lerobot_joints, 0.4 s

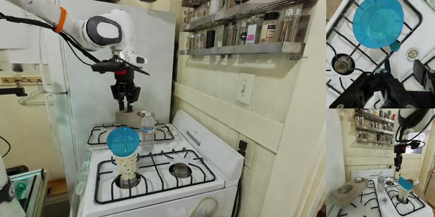R joints 2 -21 12 -137 0 115 -18, 421 90 278, -1 -9 -100, -49 87 -7, 40. Camera 254 -528 482, 46 84 -30, 88 -46 5
{"j1.pos": 1.6, "j2.pos": -20.7, "j3.pos": 11.6, "j4.pos": -137.0, "j5.pos": 0.1, "j6.pos": 115.1, "j7.pos": -17.9, "grip.pos": 46}

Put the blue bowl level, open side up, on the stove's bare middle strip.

{"j1.pos": 5.7, "j2.pos": -38.2, "j3.pos": 6.7, "j4.pos": -155.8, "j5.pos": -0.7, "j6.pos": 120.1, "j7.pos": -38.4, "grip.pos": 45}
